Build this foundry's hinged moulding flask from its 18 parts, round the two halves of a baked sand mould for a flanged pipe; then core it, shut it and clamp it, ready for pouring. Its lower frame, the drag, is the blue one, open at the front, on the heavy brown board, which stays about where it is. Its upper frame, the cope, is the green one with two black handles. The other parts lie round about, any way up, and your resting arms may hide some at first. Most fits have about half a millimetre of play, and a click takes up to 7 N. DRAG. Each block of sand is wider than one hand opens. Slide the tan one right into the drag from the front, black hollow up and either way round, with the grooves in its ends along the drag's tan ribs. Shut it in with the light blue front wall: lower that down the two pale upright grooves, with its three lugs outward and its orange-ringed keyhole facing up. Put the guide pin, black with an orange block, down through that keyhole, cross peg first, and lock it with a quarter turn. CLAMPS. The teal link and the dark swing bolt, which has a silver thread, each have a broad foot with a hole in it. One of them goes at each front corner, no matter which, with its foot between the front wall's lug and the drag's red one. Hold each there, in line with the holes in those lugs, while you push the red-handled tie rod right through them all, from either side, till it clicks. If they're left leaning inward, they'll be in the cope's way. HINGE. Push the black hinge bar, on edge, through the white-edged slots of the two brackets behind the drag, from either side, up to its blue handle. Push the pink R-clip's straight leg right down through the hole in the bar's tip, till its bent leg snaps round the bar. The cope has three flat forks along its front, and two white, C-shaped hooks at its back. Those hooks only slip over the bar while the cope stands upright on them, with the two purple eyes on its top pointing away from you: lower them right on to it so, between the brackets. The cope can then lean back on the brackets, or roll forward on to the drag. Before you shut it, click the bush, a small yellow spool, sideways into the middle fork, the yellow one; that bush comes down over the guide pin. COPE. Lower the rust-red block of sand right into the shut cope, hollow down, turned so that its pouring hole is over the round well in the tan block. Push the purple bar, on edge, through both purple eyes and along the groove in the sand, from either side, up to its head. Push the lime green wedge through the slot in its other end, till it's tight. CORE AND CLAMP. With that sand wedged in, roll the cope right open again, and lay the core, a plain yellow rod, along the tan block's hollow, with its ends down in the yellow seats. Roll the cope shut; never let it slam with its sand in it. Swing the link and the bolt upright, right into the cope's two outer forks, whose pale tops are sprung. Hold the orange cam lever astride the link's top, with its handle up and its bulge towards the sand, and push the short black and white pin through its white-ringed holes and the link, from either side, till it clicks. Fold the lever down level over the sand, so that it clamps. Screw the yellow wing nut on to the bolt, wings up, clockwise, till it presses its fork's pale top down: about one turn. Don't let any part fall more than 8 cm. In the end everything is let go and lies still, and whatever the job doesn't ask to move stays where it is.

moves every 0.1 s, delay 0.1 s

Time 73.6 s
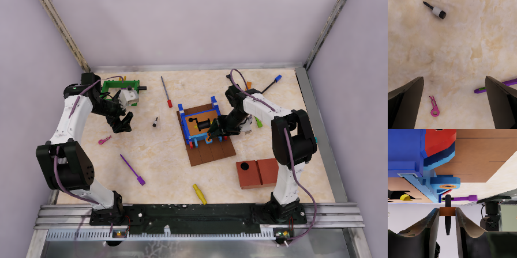C560 R508722365453587484526497404021 L425702371554579529543503410080

R500502500
R499504499
R499505499
R499507498
R499508498
R500507498
R500507498
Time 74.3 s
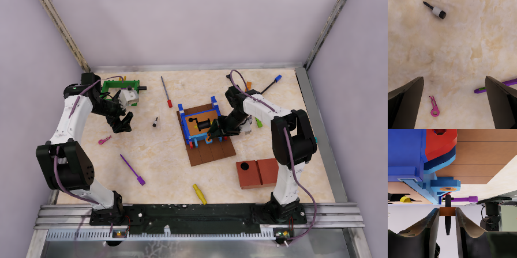C560 R508724365453587485526497403021 L425702371554579529543503410080

R500506498
R499506498
R499506499
R499507499
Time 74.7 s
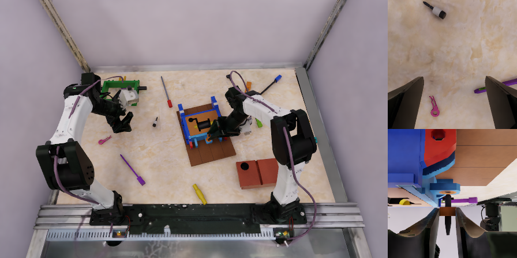C560 R508724365453587485526497403021 L425702371554579529543503410080

R500507499
R500508498
R500508498
R500507498
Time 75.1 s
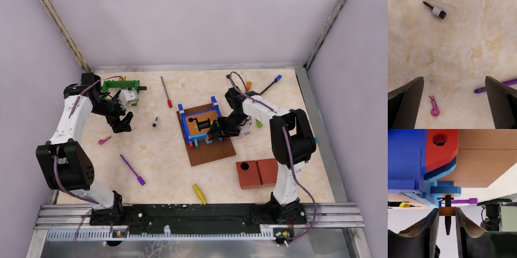C560 R508725365452587485526497403021 L425702371554579529543503410080

R500506498
R501506498
R501505499
R501505499
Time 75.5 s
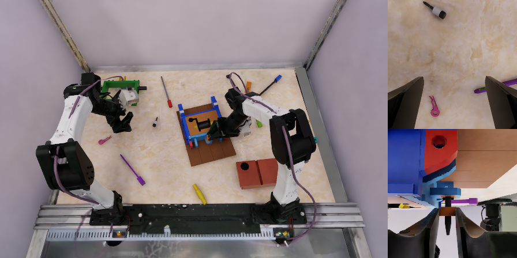C560 R507726365452586485526497404021 L425702371554579529543503410080

R501503499
R502502500
R502501500
hold
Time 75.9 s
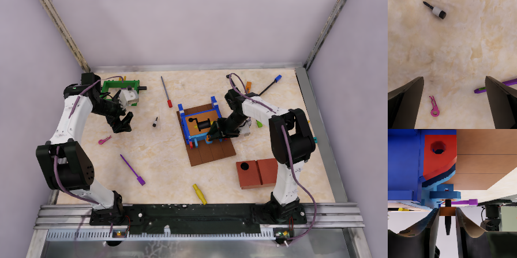C560 R507727365452586484526497404021 L425702371554579529543503410080

R502503500
R502505500
R502507500
R502508500500501500490
R502507500
R501506500
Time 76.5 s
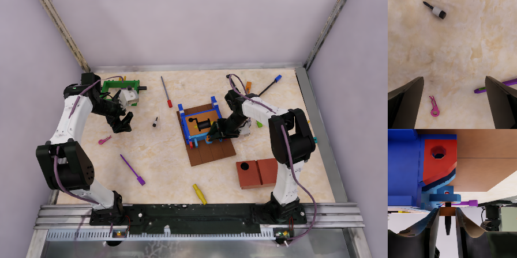C560 R507728365452586485526498403021 L425702371554579529543503410080

R500503500
R501502499
R501502499
R501502499
R501502499
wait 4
R500501499499500500514
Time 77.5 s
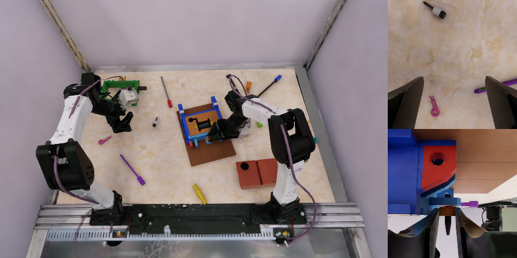C560 R507729365452586485526498403021 L425702371554579529543503410080

R500501498500500500507
R500501498499500500506
R499501501
hold
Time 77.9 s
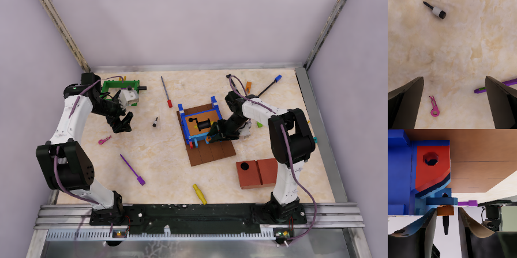C560 R508729364452586484525496403028 L425702371554579529543503410080

R500501500
R501497500
R503492500
R504481501
R505470501
R505470502
R504472502
R502474502503499502500
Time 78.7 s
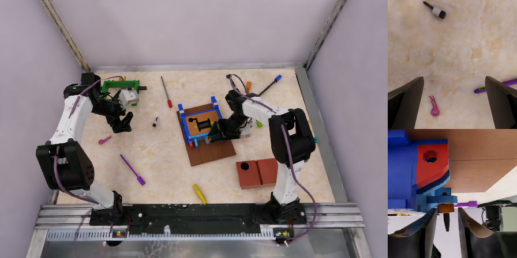C560 R509728364454587483525494403027 L425702371554579529543503410080

R500475502504499502500
R500475502504499502500
R500475502504499502500
R499477502504499503500
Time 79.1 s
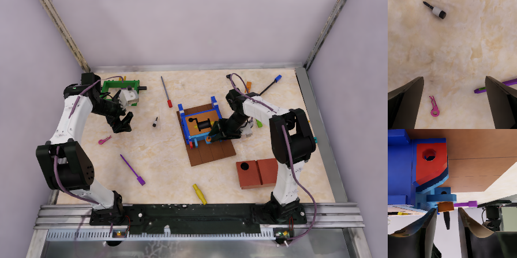C560 R509727364454587483524494403027 L425702371554579529543503410080

R498484503503499503500
R498493503502499502500
R498500502
R498502501
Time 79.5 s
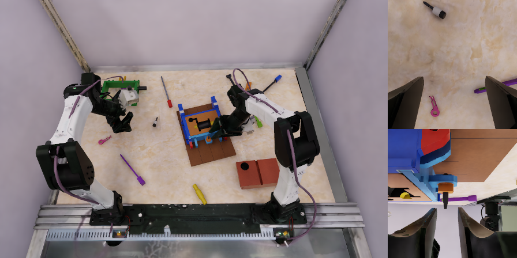C560 R510721365453587485525497403027 L425702371554579529543503410080

R498502501
R498503501
R498503501
R498503501
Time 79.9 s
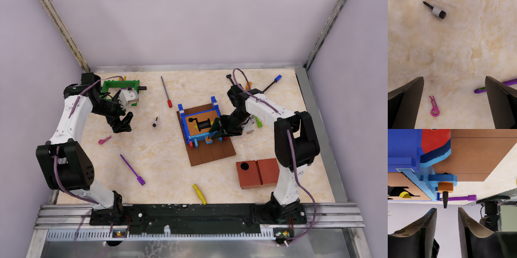C560 R510721364453587485526497403027 L425702371554579529543503410080

R499503501
R499503501
R500503501
R500503501
R500503501
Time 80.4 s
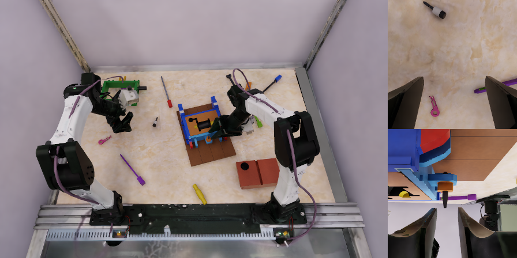C560 R509721364453587485526497403027 L425702371554579529543503410080

hold
hold
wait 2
R499495500503494498500
R498491499506488496500
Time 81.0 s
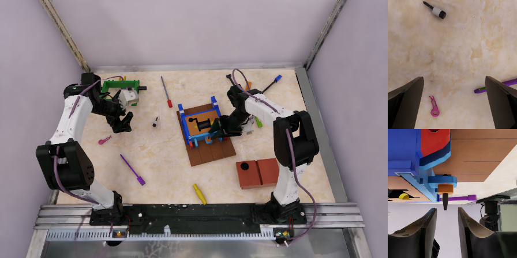C560 R509722364453587485526497403027 L425702371554579529543503410080

R498487499509482494500
R501489495510479492500
R501494490509477489500
R503498488509476488500
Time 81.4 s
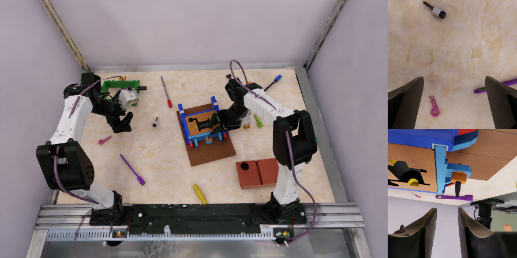C560 R508717368455589489538507408027 L425702371554579529543503410080

R504500489509475487500
R505501490510475487500
R505502491510474487500
R505503491510474487500
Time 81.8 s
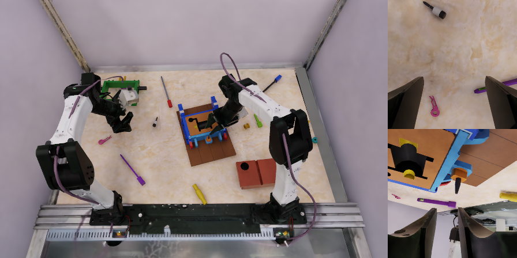C560 R506715368464593490557513419027 L425702371554579529543503410080

R505503491511474487500
R505503492511474487500
R505502493512474487500
R505501496512475487500
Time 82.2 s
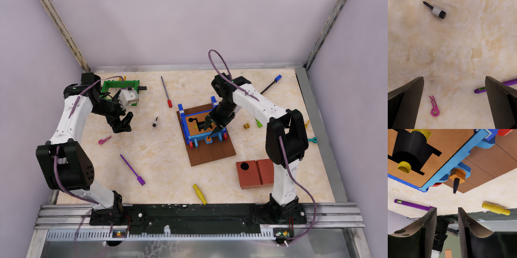C560 R505715366473596493575516436027 L425702371554579529543503410080

R506502496512475487500
R506502497512475487500
R506502497513475487500
R505501498513474487500
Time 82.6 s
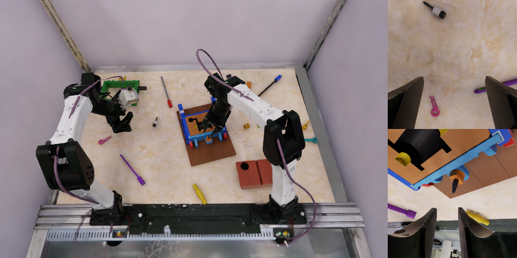C560 R505714366482598499589516456027 L425702371554579529543503410080

R505501499513475488500
R504500502514476489500
R504501503514477489500
R503501505515478490500
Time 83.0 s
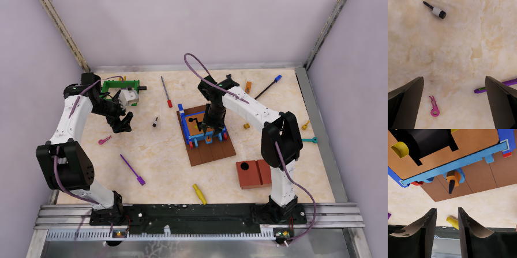C560 R505715364489599504597511479027 L425702371554579529543503410080

R502503505515479490500
R502505505515479491500
R504507503514480491500
R504506504514481492500
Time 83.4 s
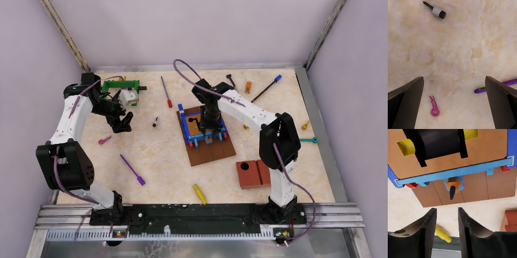C560 R504718364494599512600505502027 L425702371554579529543503410080

R503501505513484494500
R502495506512489496500
R502491506510494498500
R502489504509496498500
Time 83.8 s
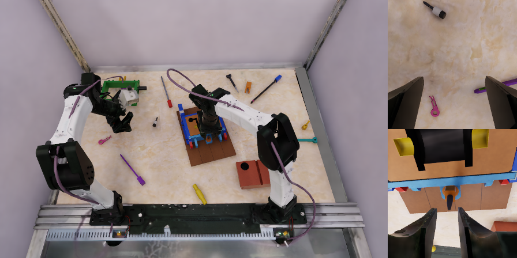C560 R504721364496599516599501513027 L425702371554579529543503410080

R503489503508498498500
R503489501507498498500
R502490501506499499500
R501493501504500500500
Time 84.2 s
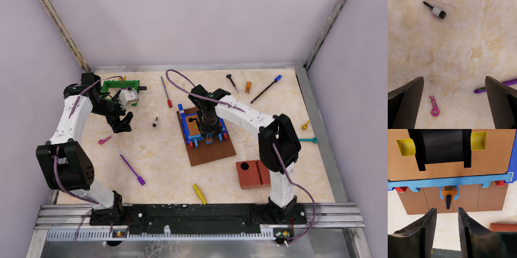C560 R504720365497598520599500516027 L425702371554579529543503410080

R501499501
R501503501
R500504500
R500503500
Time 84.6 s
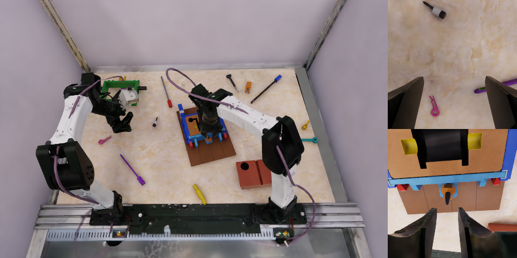C560 R505718365497597524599499516027 L425702371554579529543503410080

R500503500
R500503500
R500503500
R500503500
R500503500
R500503500
R500509501499501499500
R500515502499503499500
R500518503499503499500
R501517502499503499500
R500514503499503499500
R499512503500503500500
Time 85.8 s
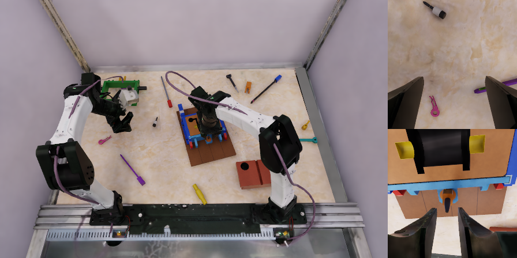C560 R504722365498597523599499516027 L425702371554579529543503410080

R499512503500503500500
R500511502500503500500
R500511502500503499500
R500511503
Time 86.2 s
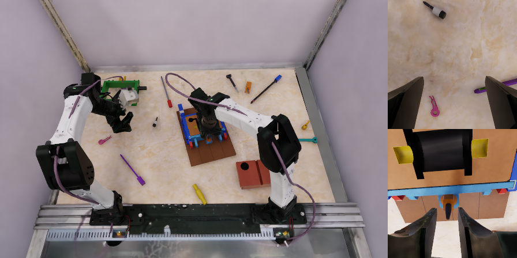C560 R504724366498597523599499515027 L425702371554579529543503410080

R501511503
R502510502
R502507501
R502505501
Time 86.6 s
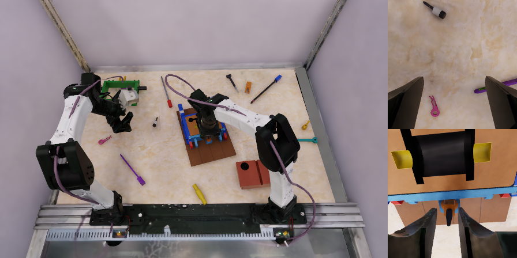C560 R504726366498597523599499515027 L425702371554579529543503410080

R502504502
R502504501
R502504501
R502503501499502500473
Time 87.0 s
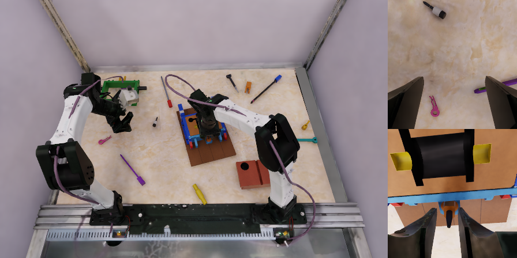C560 R504726366498597523599499514027 L425702371554579529543503410080

R502501500500501500473
R501500500500501500483
R500500500500500500487
R500500500500500500487
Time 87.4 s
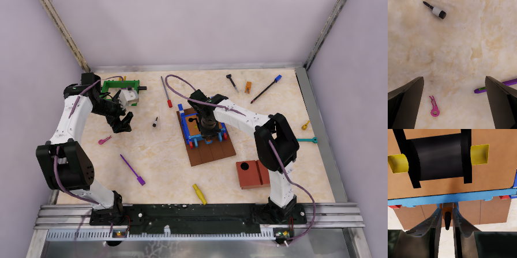C560 R504727366499597523599498513014 L425702371554579529543503410080

R500500500500500500487
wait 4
R499500500500493500490
R499500499500485500490
R498500499500478500490
R497500499500473500490
R497500499500471501490
R497500499500470501490
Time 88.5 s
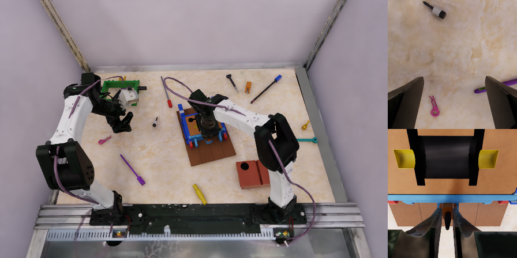C560 R504727366496597523596498527014 L425702371554579529543503410080

R497500498500469501490
R497500498500469501490
R497500498500468501490
R497500498500468501490
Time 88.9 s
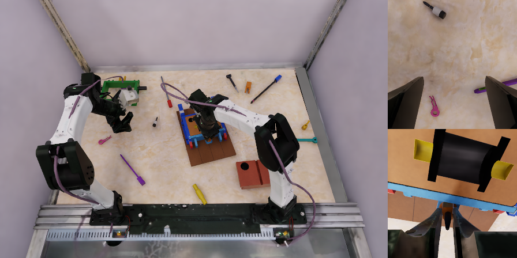C560 R503727366491597521587498550014 L425702371554579529543503410080

R497500497500468501490
R497500497500468501490
R497500497500468501490
R497500497500468501490
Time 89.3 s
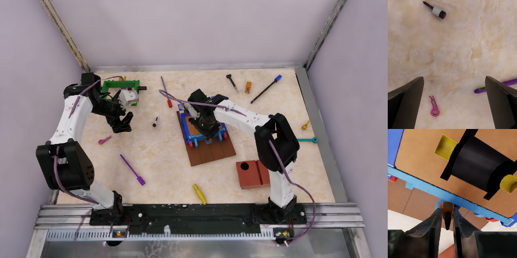C560 R502727365485597517569497572014 L425702371554579529543503410080

R498500497500468501490
R498500496500468501490
R498500496499468501490
R498500496499468500490
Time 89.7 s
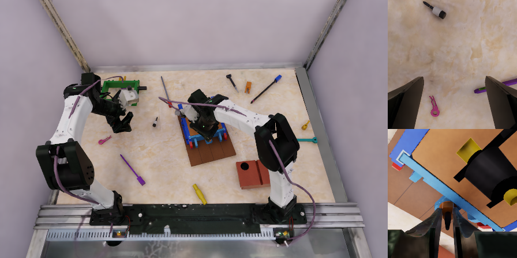C560 R502727364481597514549497587014 L425702371554579529543503410080

R499500496499468500490
R499500497499468500490
R499500496499468500490
R499500496499468500490
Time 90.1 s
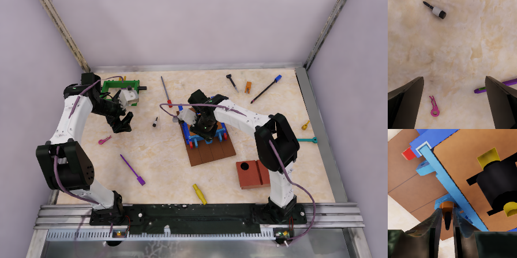C560 R502727363478597510529497596014 L425702371554579529543503410080

R500500496499468499490
R500500496499468499490
R500500496498468499490
R500500496498468499490
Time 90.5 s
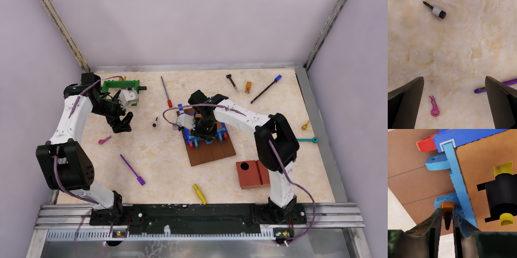C560 R502727363477597505504496600014 L425702371554579529543503410080

R499500497498475499490
R500500497498482499490
R500500497498489500490
R500500498498492500490
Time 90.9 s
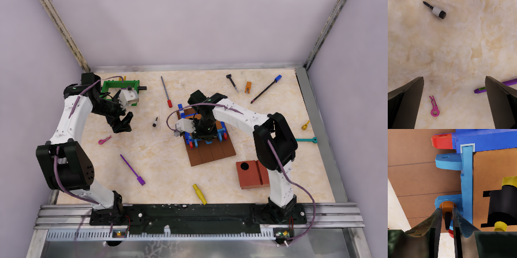C560 R502727362477597500485496599014 L425702371554579529543503410080

R500500498498494500490
R500500498498495500490
R500500498498496500490
R500500498
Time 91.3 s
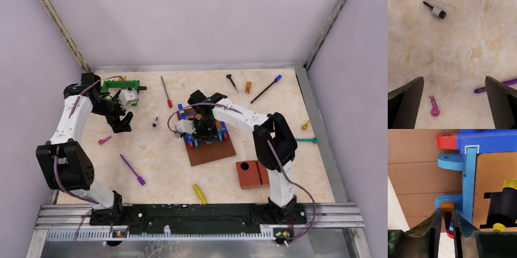C560 R503727362477597499480496598014 L425702371554579529543503410080

hold
hold
hold
hold
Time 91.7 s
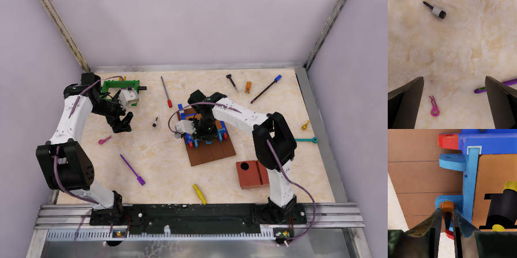C560 R503727362477597498478497597014 L425702371554579529543503410080

hold
R500500498499501500514
R499500499499501500507
R499500499500501500506
hold
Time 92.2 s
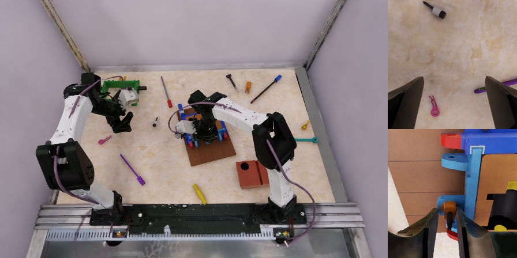C560 R503727361477597497478498598021 L425702371554579529543503410080

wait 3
R500494500
R501489500
R504477501
R505465502
R504467502
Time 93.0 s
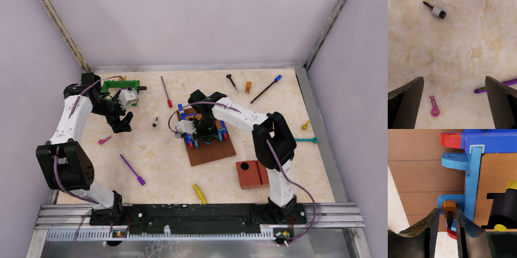C560 R503726361478597496478499598021 L425702370554579529543503410080

R504473502
R505483499
R504485500
R503485502
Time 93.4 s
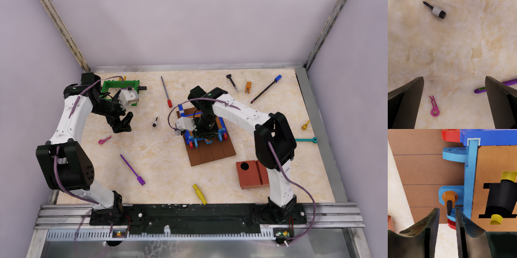C560 R503722361479598495478500598021 L425702370554579529543503410080

R502485503
R501486503503500502500
R500486503503500502500
R499489502
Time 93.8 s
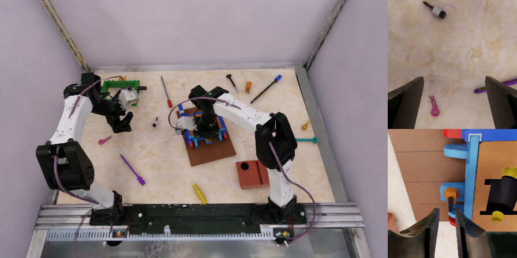C560 R504720361478597496479499598021 L425702370554579529543503410080

R499494502
hold
R501503500
R501504500
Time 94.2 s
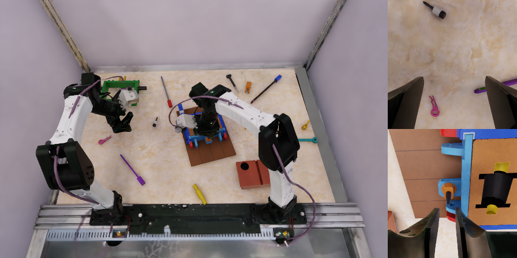C560 R504718362477597498479497598021 L425702370554579529543503410080

R500504500
R500504500
R500504500
R500503500
R500503499
R500503500
R500503499
R500503499 L506504512502493499460
R500503500 L512509524504486498460
R500503500 L517513536506479498460
R500503500 L519513543507476498484
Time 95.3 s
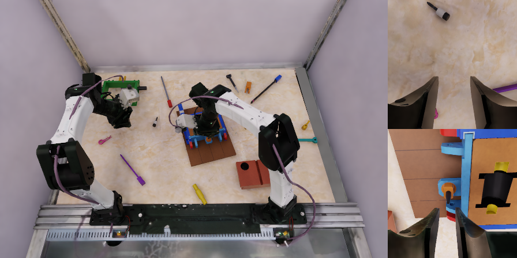C560 R504718362477597498479497598021 L427705373552579533551502414037

R500503500 L517510549510473498488
R500503500 L515508553511471497500
R500503500 L514511554511469497500
R500503500 L514511555511469497500
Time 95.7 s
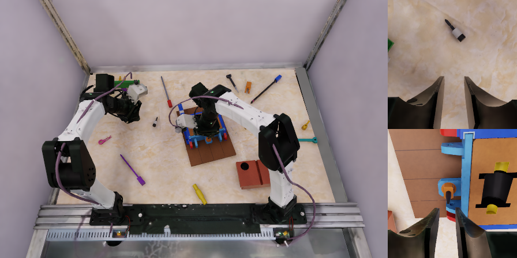C560 R504718362477597498479497598021 L433708382546576546566505425026

L514513556511469497500
L514513555511468497500
L513511555511468497500
L513510554512468496500
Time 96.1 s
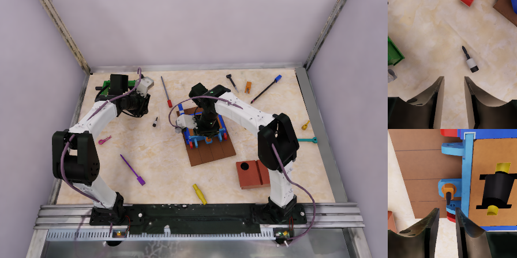C560 R504718362477597497479498598021 L439714394534573560583508444026

L512508555513468496500
L512504557514468496500
L513499559515468496500
L514493561517468496500
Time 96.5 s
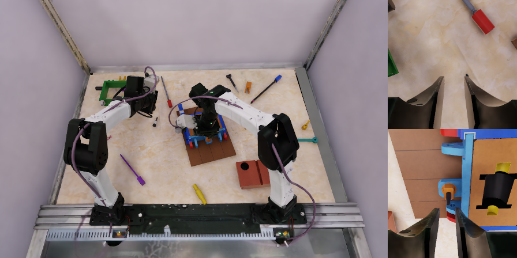C560 R504718362477597497479498598021 L444723405518571568594508467026

L514491561518467496500
L513492559518467496500
L508490545515474497500
L506491540514476497500
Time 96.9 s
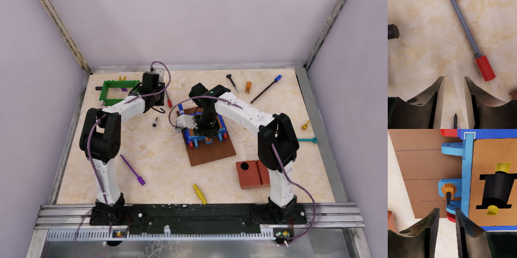C560 R504718362477597497479498598021 L450726418501565576599508491026

L505490536513478497500
L507489538514478497500
L505491530511483498500
L505494523510485499500
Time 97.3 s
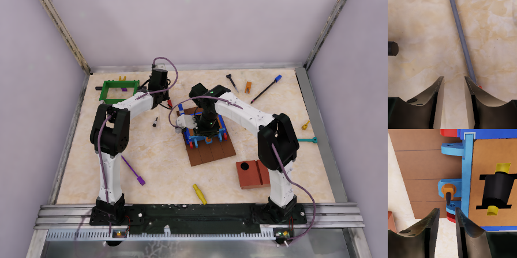C560 R504718362477597497479498598021 L452727427489560579599507509026

L505493521509486499500
L504492521509487499500
L504493519508488499500
L503495515506489500500
